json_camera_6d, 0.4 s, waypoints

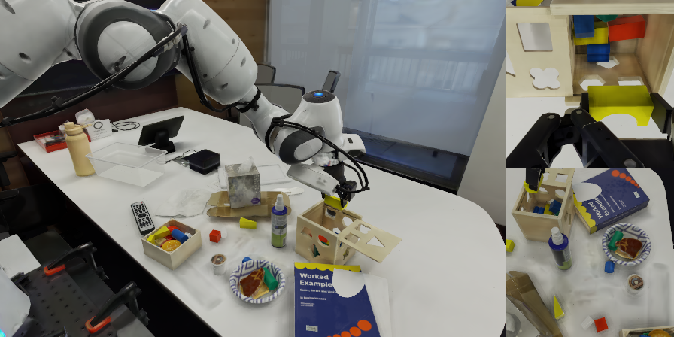R 237 90 863, 27 73 63, -68 -32 66, 61. Camera 669, -1 -90 -44
{"arm": {"position": [0.237, 0.090, 0.863], "rotation": [-0.686, 0.601, -0.410, -0.677, -0.322, 0.662], "gripper": 0.061}}

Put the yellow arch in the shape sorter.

{"arm": {"position": [0.252, 0.130, 0.899], "rotation": [-0.678, 0.600, -0.425, -0.687, -0.313, 0.655], "gripper": 0.021}}
